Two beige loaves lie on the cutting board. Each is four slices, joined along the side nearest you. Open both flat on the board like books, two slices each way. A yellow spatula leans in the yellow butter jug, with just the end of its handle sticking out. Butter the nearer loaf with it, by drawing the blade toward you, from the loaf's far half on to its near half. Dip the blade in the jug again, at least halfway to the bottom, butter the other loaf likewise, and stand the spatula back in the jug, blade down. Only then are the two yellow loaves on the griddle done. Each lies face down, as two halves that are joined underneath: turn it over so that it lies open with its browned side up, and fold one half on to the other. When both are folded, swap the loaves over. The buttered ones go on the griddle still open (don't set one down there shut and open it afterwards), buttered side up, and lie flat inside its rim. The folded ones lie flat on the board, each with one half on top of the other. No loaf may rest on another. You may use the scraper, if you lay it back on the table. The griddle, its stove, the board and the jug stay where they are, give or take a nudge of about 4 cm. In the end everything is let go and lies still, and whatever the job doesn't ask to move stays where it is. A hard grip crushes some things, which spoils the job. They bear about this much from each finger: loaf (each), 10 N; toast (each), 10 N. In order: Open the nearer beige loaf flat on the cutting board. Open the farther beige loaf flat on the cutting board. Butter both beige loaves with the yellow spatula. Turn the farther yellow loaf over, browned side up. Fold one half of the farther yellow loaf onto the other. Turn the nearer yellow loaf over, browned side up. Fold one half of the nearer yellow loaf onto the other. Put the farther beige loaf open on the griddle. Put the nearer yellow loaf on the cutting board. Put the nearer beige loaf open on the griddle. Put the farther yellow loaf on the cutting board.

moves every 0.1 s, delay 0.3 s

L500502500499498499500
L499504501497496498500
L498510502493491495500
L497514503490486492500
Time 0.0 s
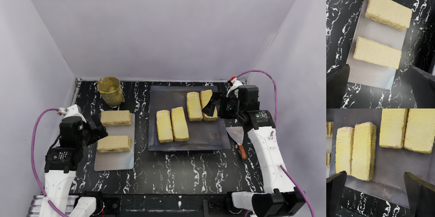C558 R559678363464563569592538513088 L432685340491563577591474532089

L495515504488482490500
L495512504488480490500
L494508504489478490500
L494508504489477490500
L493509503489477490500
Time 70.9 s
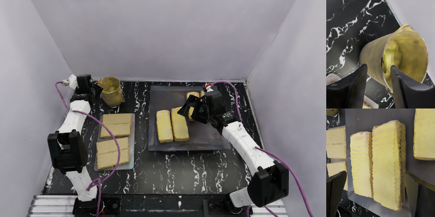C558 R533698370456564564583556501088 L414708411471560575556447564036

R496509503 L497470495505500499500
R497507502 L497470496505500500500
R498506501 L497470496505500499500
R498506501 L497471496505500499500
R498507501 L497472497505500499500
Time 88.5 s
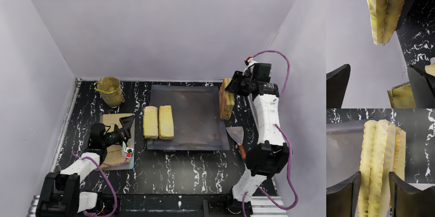C558 R589683397484566574596527497041 L469710362582525552474596496087

R524528502492509496494
R524529502492510496494
R524529502492510496494
R524529502492510496494
R524529502492510496507
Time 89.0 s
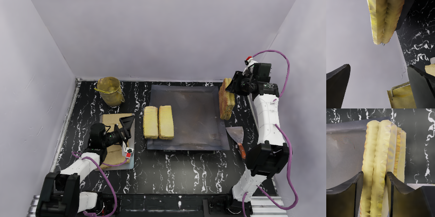C558 R589683397484566574596526497034 L469710362582525552474596496087

R524529502492510496500
R523529502492510496500
R523529502492509496500
R523529502492509496500
R523529502492509496500
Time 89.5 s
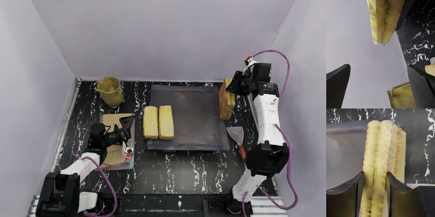C558 R589683397485566574597526497032 L469710362582525552474596496087

R523529502492509496500
R523529502492509496500
R523529502492509496500
R523529502492509496500
R523529502492509496500
R523529502492509496500
R523529502492509496500
R523529502492509496500
R523529502492509497500
R522529502492509497500
R500500500500500500500
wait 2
R504502500
R505503500
R505503500
R506503500
R507503500
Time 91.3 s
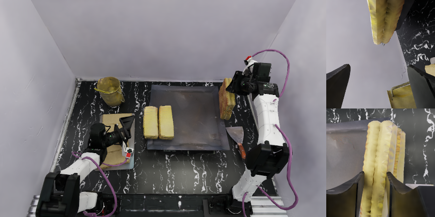C558 R589682397485565574597525498032 L469710362582525552474596496087

R509503500
R512503500
R515503500
R517504499
R513503500499501501514
R508502500499501502506
R501501500499500503514
R497499501499500504506
R495499501499501505518
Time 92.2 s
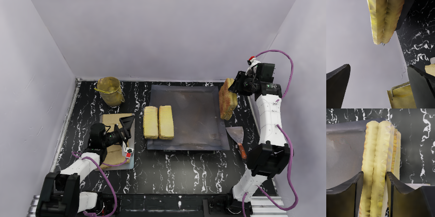C558 R592682397485565574597525497043 L469710362582525552474596496087

R494497501500501505511
R493499501500501504512
R493502501500500502500
R494505501500501500505
R495508501500501499500
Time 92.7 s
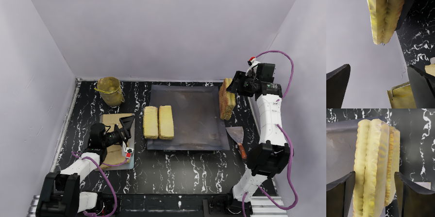C558 R592683397485566573597526496060 L469710362582525552474596496087

R495510501500502496500
R498512501499504494500
R502512501498506493500
R507514501497508491500
R511517501497510490500
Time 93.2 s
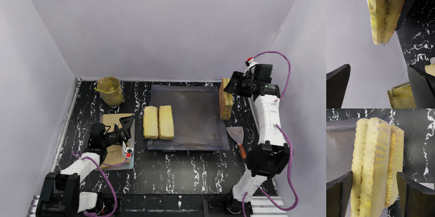C558 R589684397483566573597526498065 L469710362582525552474596496087

R514515501497510491500
R516516501497511491500
R519516501496511491500
R520516500496511492500
R520515500497510493500
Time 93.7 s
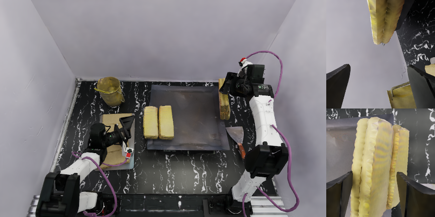C558 R585685397487567573598521499066 L469710362582525552474596496087

R521515500497510493500
R522515500497510494500
R522515501496509494500
R522516501496509494500
R522515501496509494500
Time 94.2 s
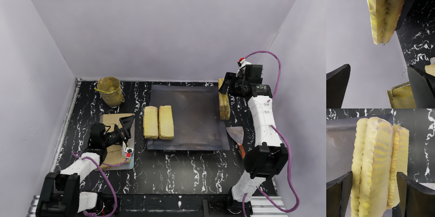C558 R584685397489567573598519497066 L469710362582525552474596496087

R521515501496509494500
R521515501496509494500
R521515501497509494500
R522515501497509494500
R522515501496509494500
R521515501496509494500
R500500500500500500500
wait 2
R503501500
R504501500
R504501500
R504502500499502498500
R504503499498503496500
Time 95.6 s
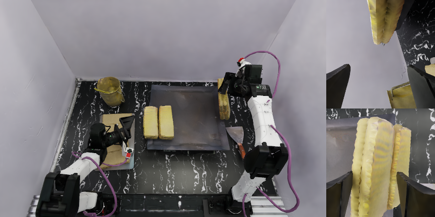C558 R583685397488567573598520498066 L469710362582525552474596496087

R501504498497504492500
R499505498496505489500
R492506499495505483500
R487507500494505479500
R480511502495504477500
R479513503496504476500
R482515503498504475500
R486512505500505475500
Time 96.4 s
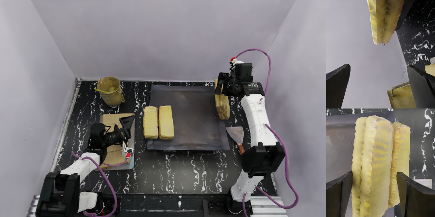C558 R576686396500571570600504496066 L469710362582525552474596496087

R490510505501506474500
R491510506502506474500
R493511506503506474505
R495510506504506474505
R498510507505506474505
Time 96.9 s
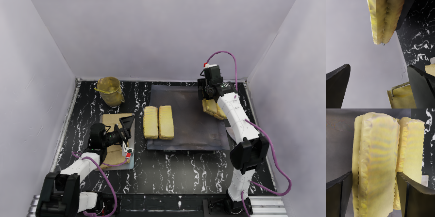C558 R562697396517573566597477500066 L469710362582525552474596496087

R498510508506506474500
R499512509506506475500
R500510509507506478500
R502504510509505483500
R503497510510505487500
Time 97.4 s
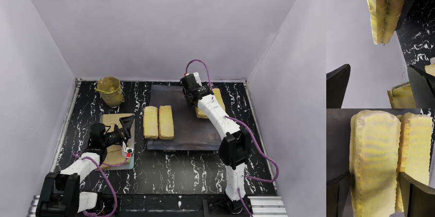C558 R555709395539569561586448504072 L469710362582525552474596496087

R502492512511504490500
R499489515513504493500
R496491515512503495500
R495493514512502497500
R494495514511502499500
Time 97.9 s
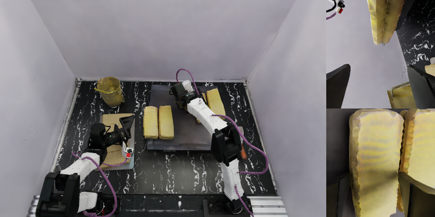C558 R556716394553562558573432506072 L469710362582525552474596496087

R494497513510502500500
R493500513509502501500
R493500513509502502500
R493500513508502503500
R494500513508502504500
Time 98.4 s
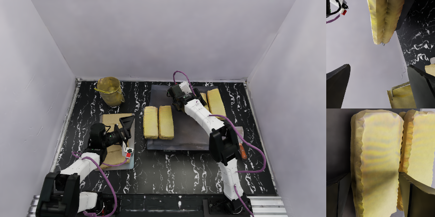C558 R556716394557557560568427505072 L469710362582525552474596496087

R493501513508501505500
R493501513508501505500
R493501513508501506500
R493501512508501506500
R494501511507501506500
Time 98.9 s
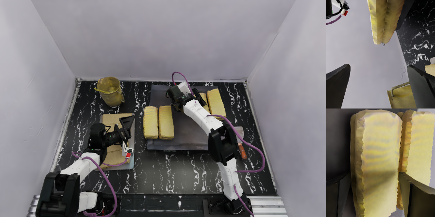C558 R556716394558555560566425504072 L469710362582525552474596496087

R494501510506501506500
R495501508505501506500
R495501506504501505500
R496501504502500504500
R497501502501500503500
